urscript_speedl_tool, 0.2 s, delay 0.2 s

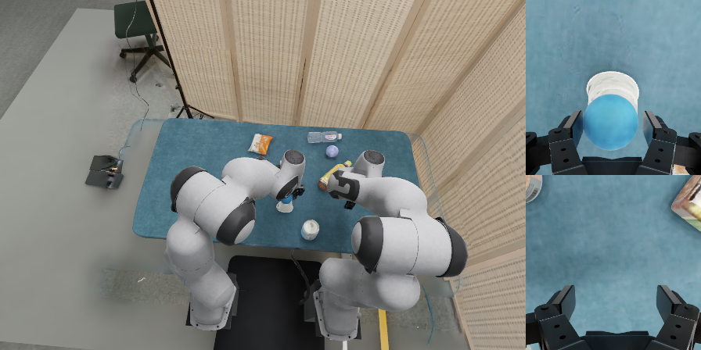R 379 1121 525, 0 100 0, 25 0 97, 70. L 118 1151 544, 0 100 0, 100 0 10, 54. Camera 1265, 1 87 50, 100 -1 0

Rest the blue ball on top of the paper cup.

speedl(in_tool([0.000, 0.000, 0.000, 0.00, 0.00, 0.00]), a=5) # right
rq_move(44) # right
speedl(in_tool([-0.002, 0.000, -0.150, 0.03, 0.02, 0.00]), a=5) # left
rq_move(40) # left
